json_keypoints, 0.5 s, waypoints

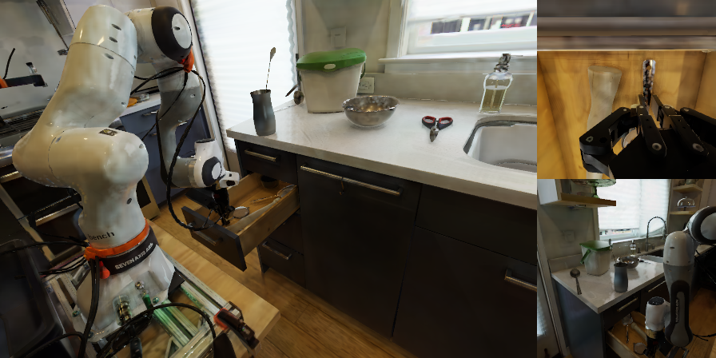R 366 174 -282, -2 0 -100, 2 100 0, 16. Camera -89 -562 369, 61 61 -50, 65 -75 -13
{"arm": {"points": [368.6, 174.5, -161.8, 365.7, 155.9, -281.7, 366.4, 192.3, -281.9]}}

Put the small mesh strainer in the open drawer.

{"arm": {"points": [373.1, 177.6, -169.4, 372.1, 167.8, -289.4, 372.2, 187.8, -289.4]}}
